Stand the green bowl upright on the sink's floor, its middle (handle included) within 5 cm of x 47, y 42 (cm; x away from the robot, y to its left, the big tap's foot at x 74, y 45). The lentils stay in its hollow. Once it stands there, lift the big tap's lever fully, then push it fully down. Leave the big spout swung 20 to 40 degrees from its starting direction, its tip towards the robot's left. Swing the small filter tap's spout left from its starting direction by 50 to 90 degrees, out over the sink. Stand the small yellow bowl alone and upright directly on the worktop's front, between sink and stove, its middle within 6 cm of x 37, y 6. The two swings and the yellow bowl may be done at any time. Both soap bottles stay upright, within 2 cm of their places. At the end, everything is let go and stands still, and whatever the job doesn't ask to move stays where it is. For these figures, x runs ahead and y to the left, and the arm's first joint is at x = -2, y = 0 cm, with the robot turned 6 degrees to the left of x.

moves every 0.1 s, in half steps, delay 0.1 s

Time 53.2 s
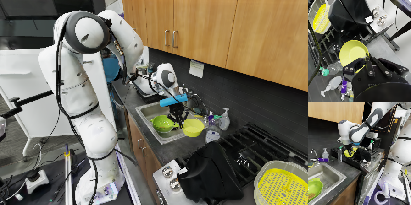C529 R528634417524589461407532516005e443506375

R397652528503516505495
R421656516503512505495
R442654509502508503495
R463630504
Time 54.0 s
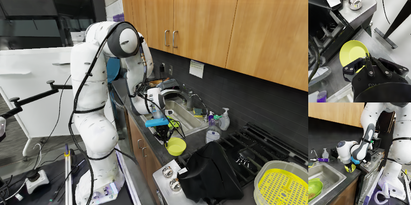C529 R509669419518589459408531525005e460513390

R504520509
R502510510
R501506509
R501506509
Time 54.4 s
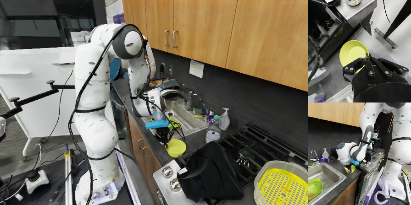C529 R510671420518589459408530525005e463514392

R500506507
R500504503
R500504503
R498504501
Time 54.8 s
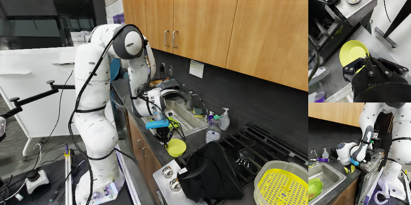C529 R510672420519590460408530525005e463514392

R498504501
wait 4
R498502501500500500527
R498502501500500500527
R500502500500500500525
R503498498499500498515
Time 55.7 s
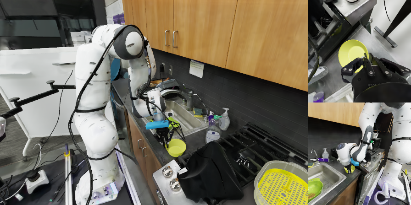C529 R509673421518590461408530525021e464515393

R505492497499500498506
R505492497
R502492496
R502492496
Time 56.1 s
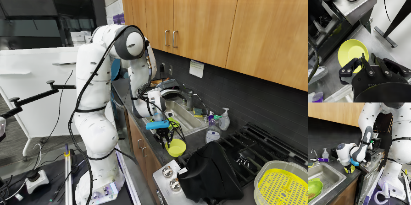C529 R509673421518590461408530525032e464515393

R502492496
R502492496
R499492496
R499492496
R496478501
R493464507
R487434516498500501509
R477410523500500503509
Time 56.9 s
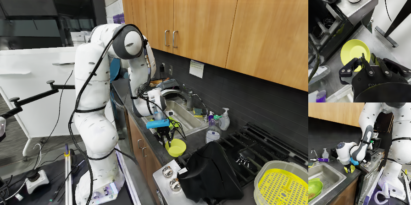C529 R511670421520590460409531526033e462514392

R474394526500498503517
R473388521500498503511
R474404511501498504516
R475422506501498504508
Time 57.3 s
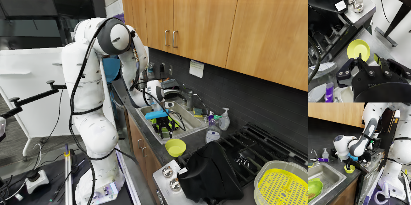C529 R510656425520589460409533526053e453510386

R476454500500498507506
R474480498500498507500
R474498498500498507500
R476506500499498508500
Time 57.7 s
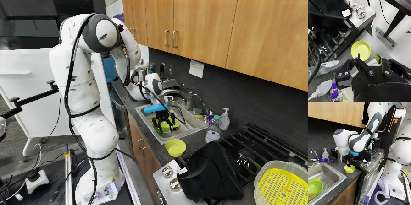C529 R510648425522589460409534526060e446507381

R475506503499498508500
R476504504500498507500
R481504504500498507500
R488502501
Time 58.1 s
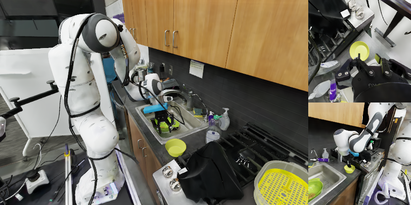C529 R508648425520590460409532526060e445507381

R494500499
hold
hold
hold
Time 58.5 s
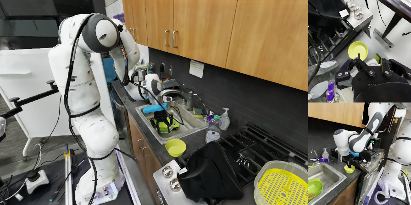C529 R507649425518590460408530525060e445507381

hold
hold
hold
hold
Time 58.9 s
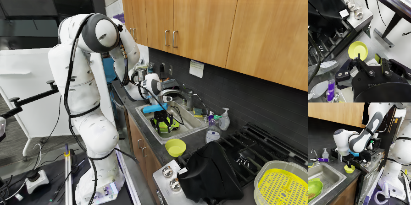C529 R507648425518590460408530525060e445507381

hold
hold
hold
hold
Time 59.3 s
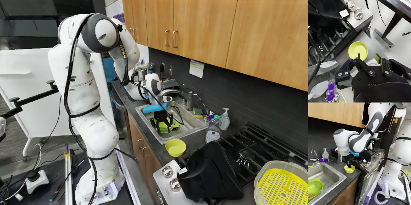C529 R507648425518590460408530525060e445507381

hold
hold
hold
hold
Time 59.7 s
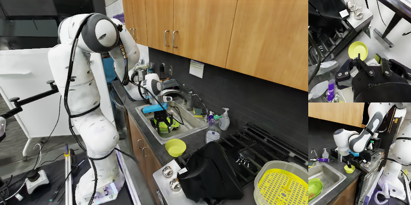C529 R507648425518590460408530525060e445507381

done
